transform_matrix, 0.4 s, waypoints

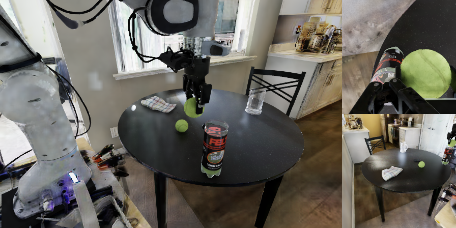R 384 -234 263, -1 0 -100, 36 93 -1, 65. Camera -7 -556 503, 59 66 -47, 74 -67 -1
matrix: -0.932 0.363 -0.011 0.384 0.363 0.932 -0.004 -0.234 0.009 -0.007 -1.000 0.263; gripper: 0.065

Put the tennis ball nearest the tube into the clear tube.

matrix: -0.854 0.521 -0.003 0.411 0.520 0.854 0.004 -0.283 0.005 0.001 -1.000 0.268; gripper: 0.026
